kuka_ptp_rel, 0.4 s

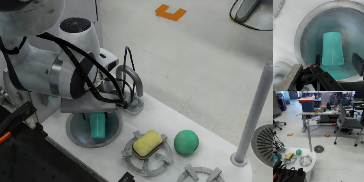R joints 19 75 -1 -93 -6 171 -18, 554 188 25, 5 -1 -100, -68 73 -4, 58. Camera 135 -335 878, 50 44 -75, 66 -75 0

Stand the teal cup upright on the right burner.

PTP_REL {A1 -0.08, A2 3.72, A3 0.08, A4 4.42, A5 0.08, A6 -0.71, A7 -0.10}
